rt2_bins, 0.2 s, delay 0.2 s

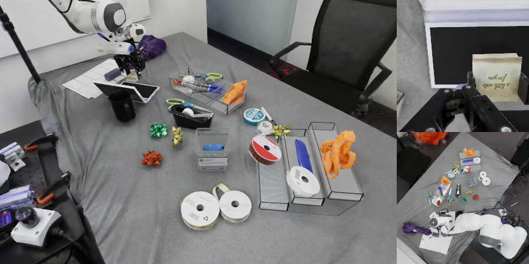R 577 255 71, 1 -2 -100, -58 81 -2, 49. Camera 274 -721 606, 39 63 -67, 82 -57 -5

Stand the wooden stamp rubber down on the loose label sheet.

0 110 147 146 128 127 127 229
